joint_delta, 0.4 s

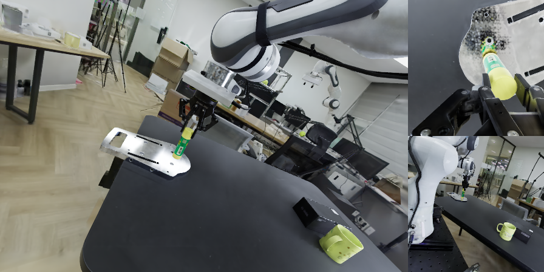R joints 43 49 7 -73 -6 121 52, 504 547 115, -1 -2 -100, 3 100 -2, 31. Camera 2 487 318, 94 2 -35, 20 -86 48

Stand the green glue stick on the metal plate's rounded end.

R499510502501502522499469
